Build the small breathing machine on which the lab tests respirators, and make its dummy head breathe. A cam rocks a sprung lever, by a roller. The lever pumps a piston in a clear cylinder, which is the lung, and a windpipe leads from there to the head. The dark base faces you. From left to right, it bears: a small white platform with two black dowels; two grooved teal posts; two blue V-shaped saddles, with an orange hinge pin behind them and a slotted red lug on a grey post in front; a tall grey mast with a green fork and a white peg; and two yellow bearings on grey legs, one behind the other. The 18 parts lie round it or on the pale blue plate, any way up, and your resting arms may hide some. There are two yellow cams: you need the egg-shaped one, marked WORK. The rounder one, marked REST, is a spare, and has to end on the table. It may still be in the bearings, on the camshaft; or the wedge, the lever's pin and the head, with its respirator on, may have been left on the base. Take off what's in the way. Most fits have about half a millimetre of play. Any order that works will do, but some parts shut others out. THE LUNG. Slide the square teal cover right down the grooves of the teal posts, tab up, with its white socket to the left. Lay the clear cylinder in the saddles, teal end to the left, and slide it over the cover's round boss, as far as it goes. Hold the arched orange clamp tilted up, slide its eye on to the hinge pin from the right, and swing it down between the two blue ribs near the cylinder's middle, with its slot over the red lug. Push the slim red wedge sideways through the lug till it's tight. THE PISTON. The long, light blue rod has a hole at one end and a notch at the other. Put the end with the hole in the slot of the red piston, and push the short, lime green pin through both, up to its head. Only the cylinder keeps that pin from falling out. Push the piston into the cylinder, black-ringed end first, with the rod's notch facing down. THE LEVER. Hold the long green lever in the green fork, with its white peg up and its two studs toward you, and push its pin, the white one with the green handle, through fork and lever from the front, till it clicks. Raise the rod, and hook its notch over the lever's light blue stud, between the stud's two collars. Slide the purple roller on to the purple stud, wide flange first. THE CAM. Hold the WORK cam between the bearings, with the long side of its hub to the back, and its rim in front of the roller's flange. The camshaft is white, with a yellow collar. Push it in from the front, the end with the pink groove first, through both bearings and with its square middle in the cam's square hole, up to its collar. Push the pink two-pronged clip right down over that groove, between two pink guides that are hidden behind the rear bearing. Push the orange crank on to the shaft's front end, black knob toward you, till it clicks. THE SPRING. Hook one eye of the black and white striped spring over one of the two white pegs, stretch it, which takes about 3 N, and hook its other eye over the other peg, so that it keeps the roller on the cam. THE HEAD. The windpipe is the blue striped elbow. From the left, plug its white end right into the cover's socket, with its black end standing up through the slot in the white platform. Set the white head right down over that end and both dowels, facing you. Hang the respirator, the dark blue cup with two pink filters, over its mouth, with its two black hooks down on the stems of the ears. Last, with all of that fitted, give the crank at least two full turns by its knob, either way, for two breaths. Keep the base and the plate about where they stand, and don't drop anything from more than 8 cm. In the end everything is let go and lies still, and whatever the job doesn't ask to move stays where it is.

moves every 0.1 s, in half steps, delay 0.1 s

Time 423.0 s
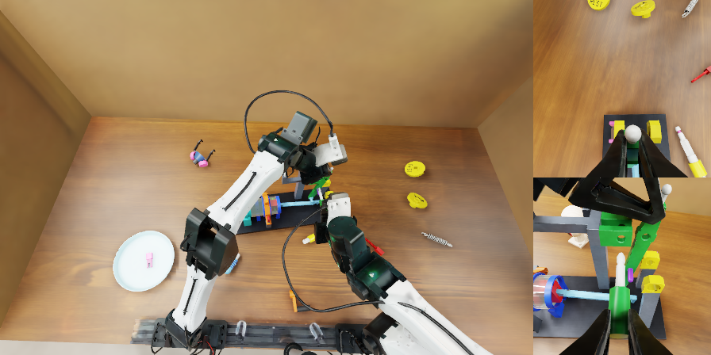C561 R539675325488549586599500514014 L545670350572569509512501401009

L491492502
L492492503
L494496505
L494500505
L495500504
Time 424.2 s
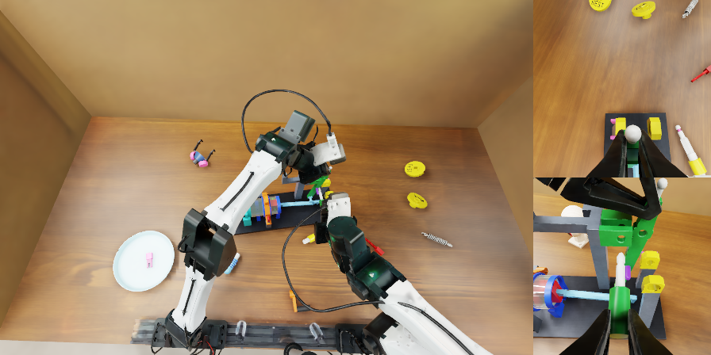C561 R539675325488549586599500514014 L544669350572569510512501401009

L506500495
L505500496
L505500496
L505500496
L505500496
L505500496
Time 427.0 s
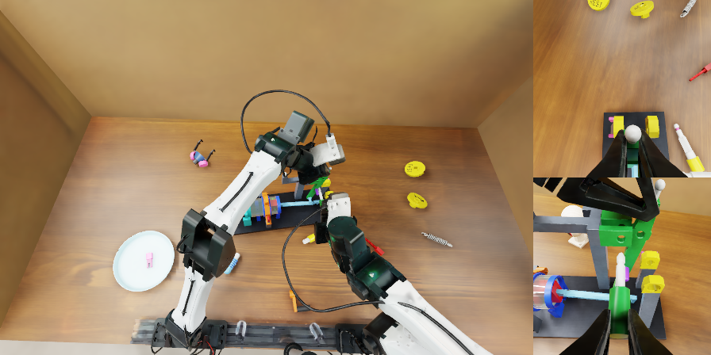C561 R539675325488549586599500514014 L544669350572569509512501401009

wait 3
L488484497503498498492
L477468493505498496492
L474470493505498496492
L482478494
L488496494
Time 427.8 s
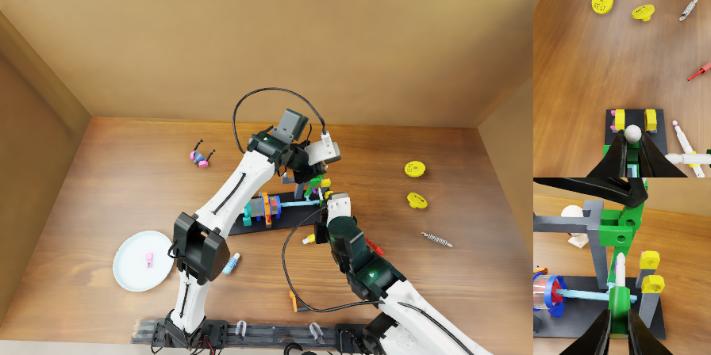C561 R539675325488549586599500514014 L540665349573567511513502401009

L492508496
L492510496
L493508495
L495504497
L496504495
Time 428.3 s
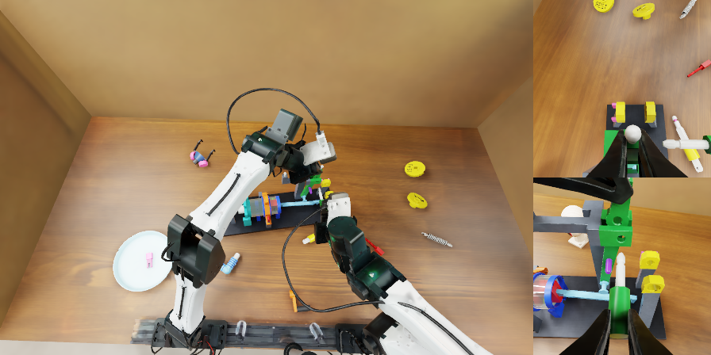C561 R539675325488549586599500514014 L537665349573567512513503401009

L500510497
L504514499498502501492
L508518501
L511524504497502502492
L514528504
L514530504495502504492
L514530504495502504492
L514530504
L514530504
L514530504
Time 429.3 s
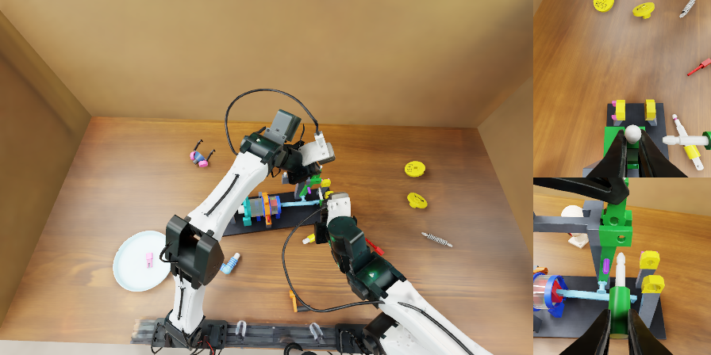C561 R539675325488549586599500514014 L536666349573567512513503401009

L514526504
L511514504
L507504505
L504500505
L501500504
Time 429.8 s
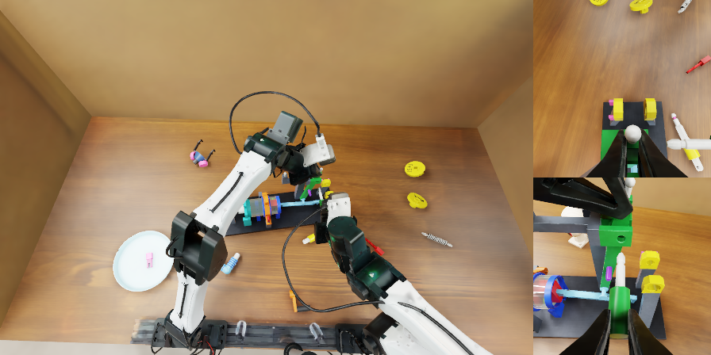C561 R539675325488549586599500514014 L538669349573568509512500401009

L501498504
L501498504
L501498504
hold
hold
hold
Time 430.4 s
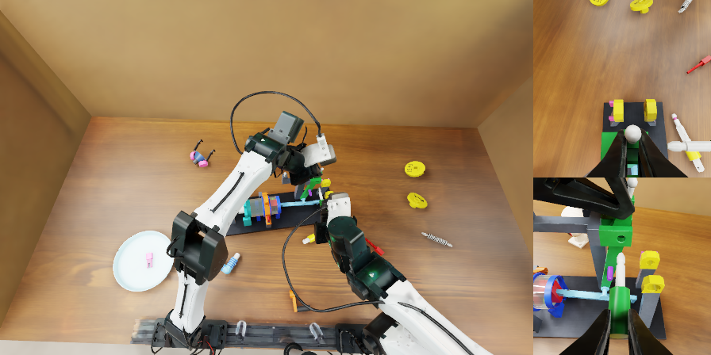C561 R539675325488549586599500514014 L538669349572568509512500401009

R502500506 L503500500
R506498511 L506500498
R506498513 L506502498
R497496512
R490494510
R489490512 L499502498
R488484514 L500502497
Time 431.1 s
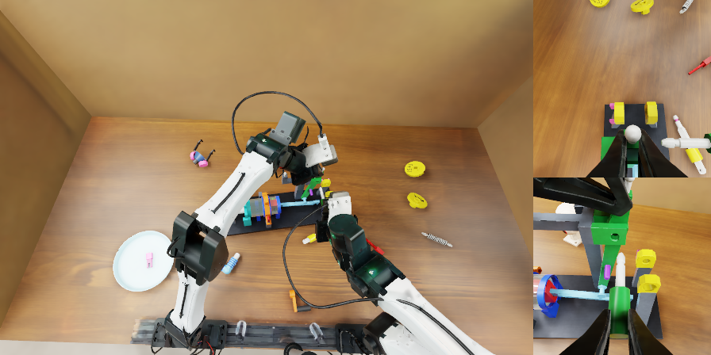C561 R540677326489551586599499513014 L539669349572568510512501401009

R488482514
R490480516
R493482513 L498504497
R493484511 L498504497
R495484509 L498504497
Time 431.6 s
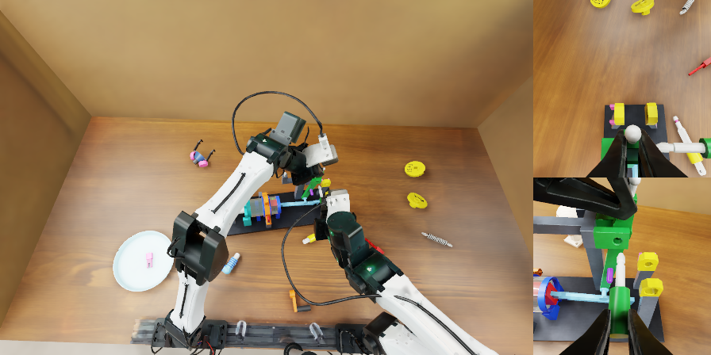C561 R540676327489551585599499514014 L539669349573568510512501401009

R493484508 L499504496
R493484508 L499504496
R493484508 L498504497
R495488507 L498504497
R497494505 L498502497
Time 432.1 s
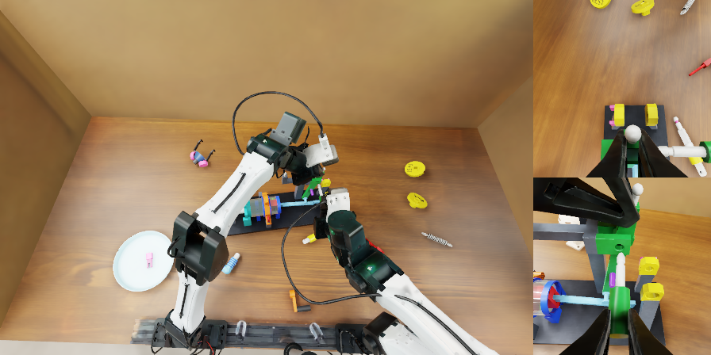C561 R539675328488550586599500514014 L539669349573568510512501401009

L498502497
L498500497
L499500496
L499498496
L499496498
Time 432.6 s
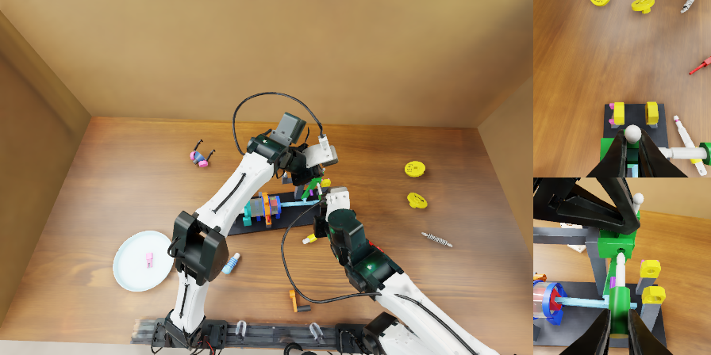C561 R539674328487549586599500515014 L539670349572569510513501401009

L499496498
L500496497
R500500503 L500496497
R499502506 L498496497
R499502508 L498496497
R499502508 L498496497
R498500507 L498496497
R498500507 L498494497
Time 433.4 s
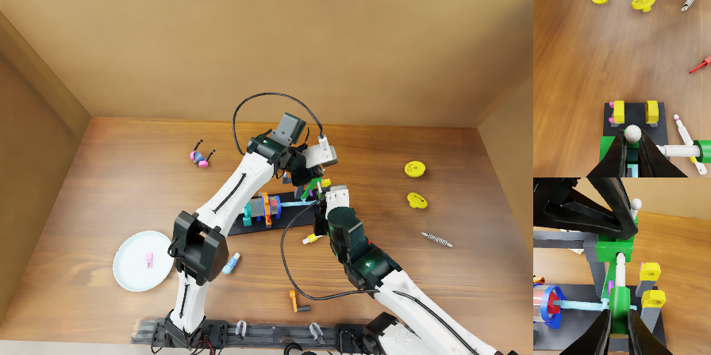C561 R539674330488549586599500514014 L539670349572569510513501401009

R498500507 L498494497
L499494496
L498492497
L499490496
L500492497
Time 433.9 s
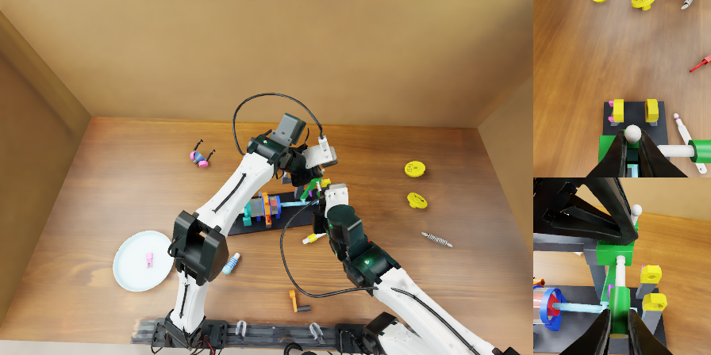C561 R538674331487549586599500514014 L539671349571569510513501401009

L500492497
L500492497
L502494499
L502496499
L503498498
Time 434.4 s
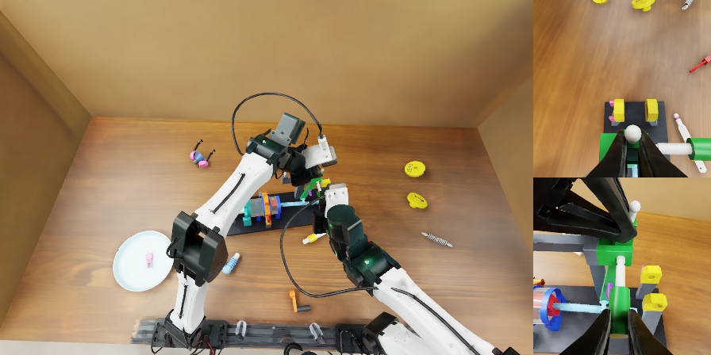C561 R538674331487549586599500515014 L538670349572569510513502401009

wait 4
R500500503
R499500506
R498500507
R498500507
R499500508
R499500508
R499500506
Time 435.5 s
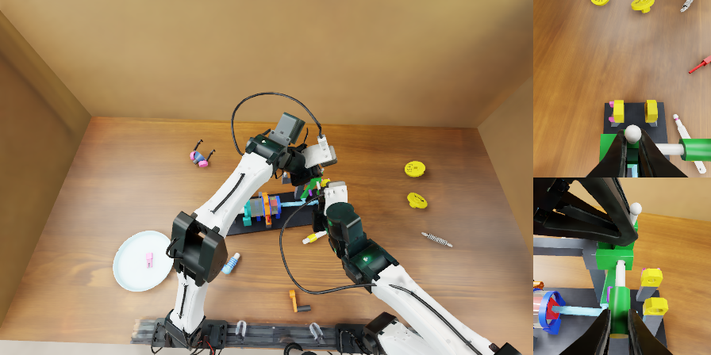C561 R538674332487549586599500514014 L538670349572569510513501401009

hold
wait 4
R500500503
R499500506
R499500508
R499500508
